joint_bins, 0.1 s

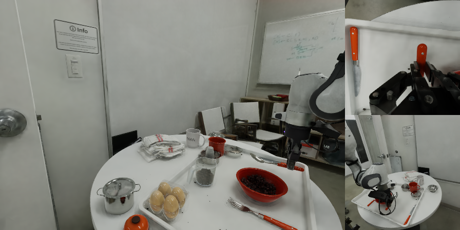R joints -22 27 4 -141 -8 167 -21, 441 -134 89, -2 0 -100, -18 98 1, 15. Camera 422 612 424, 62 -74 -24, -76 -64 3

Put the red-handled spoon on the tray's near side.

127 132 128 130 129 131 129 0
